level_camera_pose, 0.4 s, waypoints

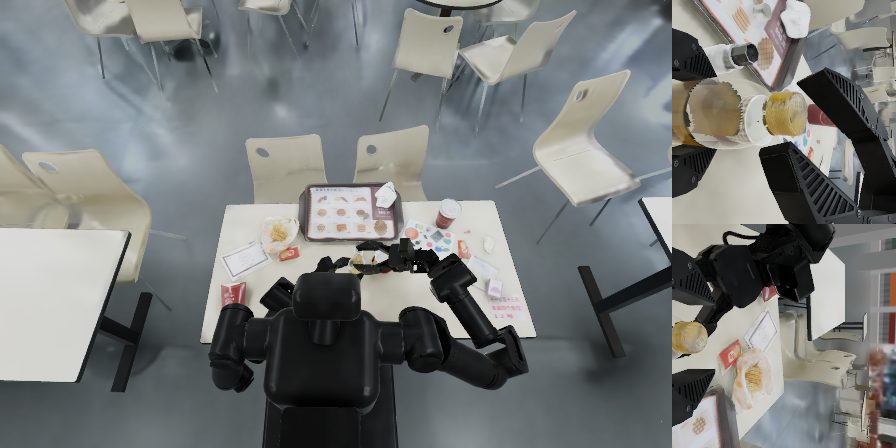R 69 1153 498, -91 37 18, 20 0 98, 62. L 71 1258 499, 74 47 48, 55 0 -84, 55. Camera 1351, 0 88 48, 100 1 0
R517788375409537518520500598062 L518815375574547548555500416055

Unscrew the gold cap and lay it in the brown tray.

R517788375409537518519500598021 L518815375574547548555500416014
